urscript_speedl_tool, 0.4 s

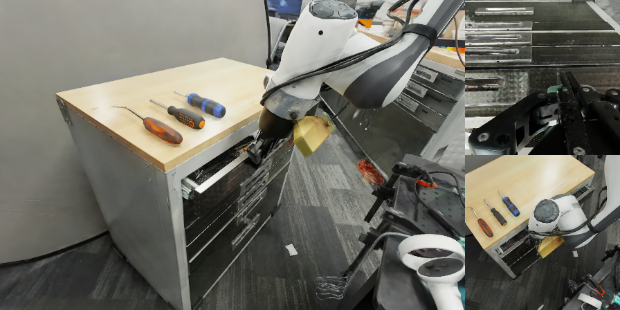R 82 337 445, -19 97 17, -62 2 -78, 0. Camera 253, 4 58 81, 100 -7 0

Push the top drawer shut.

speedl(in_tool([-0.026, 0.000, 0.007, 0.00, 0.00, 0.00]), a=5)
rq_move(255)
